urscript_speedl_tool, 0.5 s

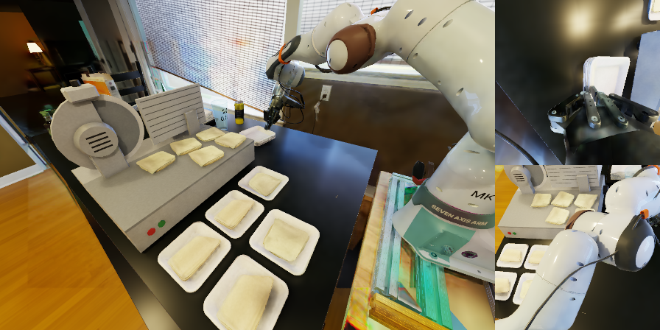R 94 427 916, -35 88 -30, -68 -47 -57, 12. Camera 473, -2 59 80, 100 4 0

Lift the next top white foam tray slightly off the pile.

speedl(in_tool([0.000, 0.000, 0.000, 0.00, 0.00, 0.00]), a=5)
rq_move(222)
